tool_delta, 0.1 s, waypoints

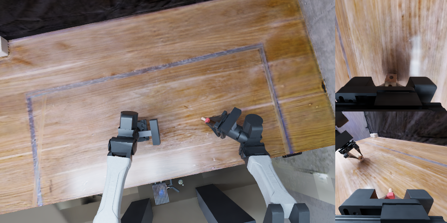R 173 932 94, -75 44 50, 59 10 80, 22. L -161 930 71, 10 94 33, 13 32 -94, 29. Camera 959, 0 99 15, 100 0 0

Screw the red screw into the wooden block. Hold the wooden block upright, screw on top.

R501472464486472513478 L587486468524523473471
